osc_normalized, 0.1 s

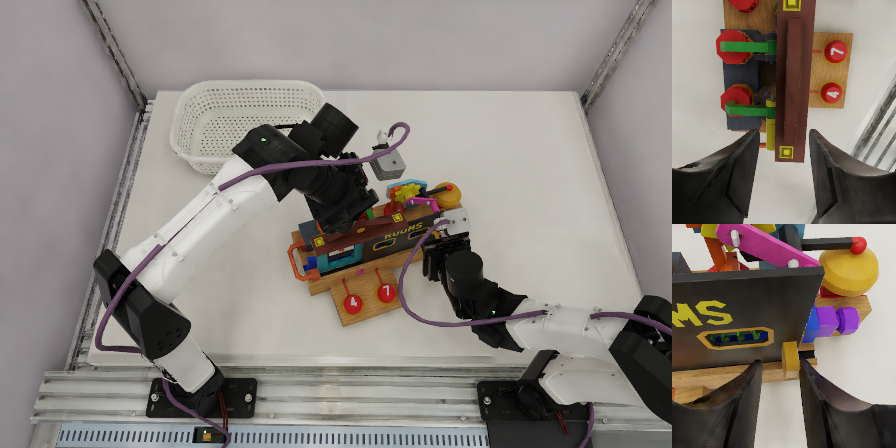R 280 -131 96, 94 21 -28, 23 -97 4, 32. L 249 45 247, 22 -50 -84, -93 -37 -2, 41. Camera -182 46 958, 50 1 -86, 1 -100 -1

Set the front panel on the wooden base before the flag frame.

[0.006, -0.030, -0.009, 0.010, 0.004, 0.007, 0.28, 0.000, 0.000, 0.000, 0.000, 0.000, 0.000, 0.09]
